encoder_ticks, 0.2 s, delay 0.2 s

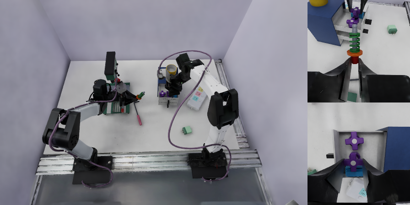R joints 18 106 92 -60 -35 -65, 355 -117 159, 4 61 -79, 100 -5 1, 37. L joints -13 89 40 29 65 19, 312 78 165, 18 -97 -14, -98 -19 0, 16. Camera -184 -2 954, 51 -2 -86, -3 -100 1
2250,3258,3096,1364,1646,1313,37,1898,3061,2498,2377,2786,2260,16

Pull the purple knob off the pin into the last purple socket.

2248,3261,3095,1368,1646,1313,0,1898,3061,2498,2377,2786,2260,0
